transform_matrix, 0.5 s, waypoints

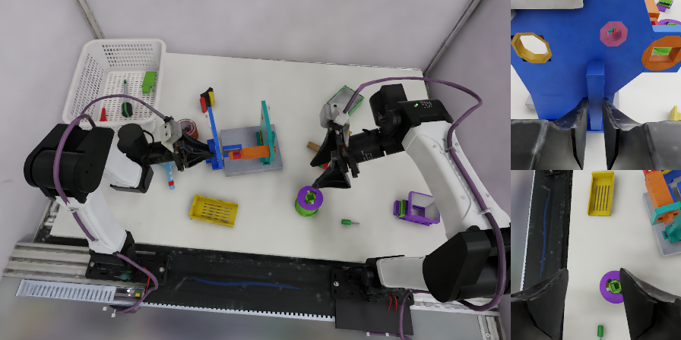R 199 -132 224, -12 87 -47, 98 1 -22, 57. L 307 133 97, 30 -95 -1, -95 -30 3, 14. Camera -122 -14 829, 46 2 -89, 7 -100 1
right matrix: 0.183 0.976 -0.117 0.199 0.488 0.013 0.873 -0.132 0.853 -0.216 -0.474 0.224; gripper: 0.057
left matrix: 0.036 -0.952 0.303 0.307 -0.004 -0.303 -0.953 0.133 0.999 0.034 -0.015 0.097; gripper: 0.014

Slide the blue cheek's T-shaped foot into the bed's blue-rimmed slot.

right matrix: 0.187 0.975 -0.117 0.200 0.495 0.009 0.869 -0.132 0.848 -0.221 -0.481 0.224
left matrix: -0.015 -0.947 0.320 0.310 -0.003 -0.320 -0.947 0.130 1.000 -0.015 0.002 0.101; gripper: 0.000
